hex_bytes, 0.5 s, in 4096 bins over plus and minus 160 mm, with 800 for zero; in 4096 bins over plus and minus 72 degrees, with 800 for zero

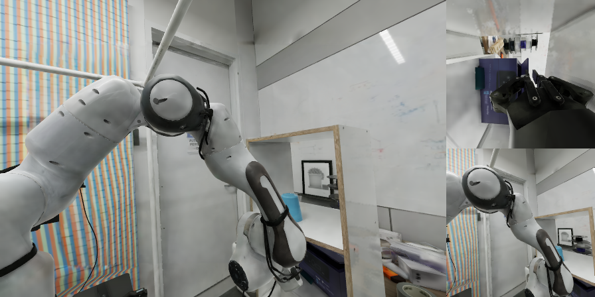R 282 339 625, 77 12 63, 12 -99 3, 16. Camera 247, 0 -4 100, 100 7 0

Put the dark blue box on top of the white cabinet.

7FC7DC8008267F8810FF2
